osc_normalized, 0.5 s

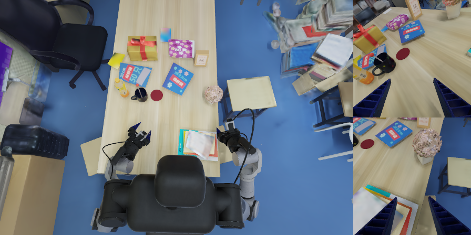R 378 -274 220, 71 26 -65, 32 -95 -3, 57. L 378 181 167, 84 -37 -40, -52 -77 -37, 77. Camera 68 -12 1370, 30 0 -95, 2 -100 0

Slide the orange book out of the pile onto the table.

[-0.134, -0.126, -0.087, -0.002, 0.058, 0.137, 0.40, -0.142, -0.319, -0.165, 0.209, -0.230, -0.288, -0.20]
